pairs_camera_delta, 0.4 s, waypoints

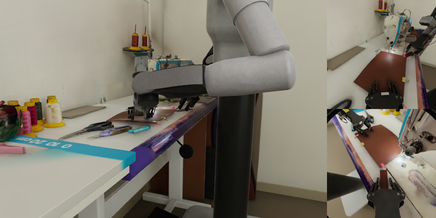R 92 -10 1194, -56 80 -22, -56 -16 82, 38. L -85 26 975, -13 32 94, 99 -1 15, 44. Camera 224, 0 -98 -19

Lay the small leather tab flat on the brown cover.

R: position x=-3 y=+2 z=-2 rotation rx=+0.0 ry=-0.1 rz=+0.0 grip=+1 | L: position x=+3 y=+4 z=-1 rotation rx=-0.3 ry=+0.2 rz=-0.5
